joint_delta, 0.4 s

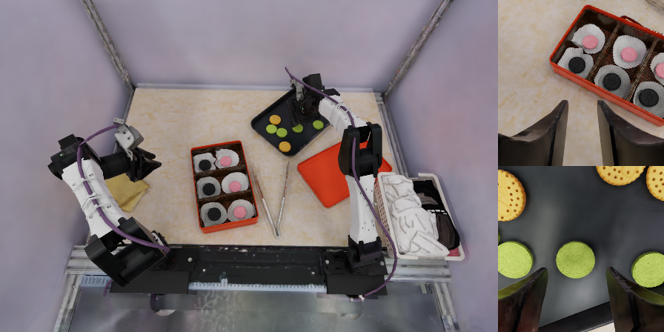R joints 14 138 119 -40 -3 -6, 546 -166 49, 46 18 -87, 35 -94 -1, 59. L joints 39 68 65 -81 68 84, 236 313 253, 62 -69 -38, -75 -67 -1, 29. Camera -149 42 932, 48 0 -88, 2 -100 1

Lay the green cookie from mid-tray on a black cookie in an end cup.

R502519476537504505501 L500500500500500500501
